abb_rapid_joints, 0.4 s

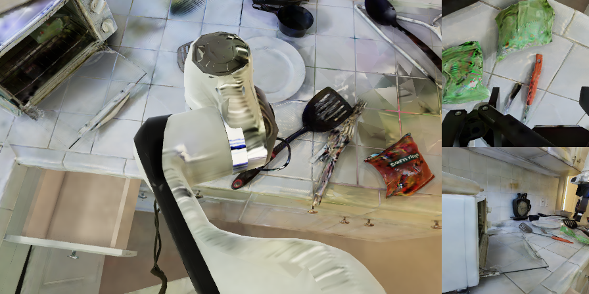R joints 29 -34 -41 -146 -21 126 2, 422 -90 109, 14 6 -99, -4 100 5, 87. Camera 150 -62 755, 33 -8 -94, -23 -97 0
MoveAbsJ [28.5,-33.9,-40.5,-145.7,-21.0,125.7,2.3], vmax, fine, tool0;
g_MoveTo 87.0;

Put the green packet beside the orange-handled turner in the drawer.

MoveAbsJ [29.7,-29.3,-48.2,-139.5,-21.8,126.3,-9.2], vmax, fine, tool0;
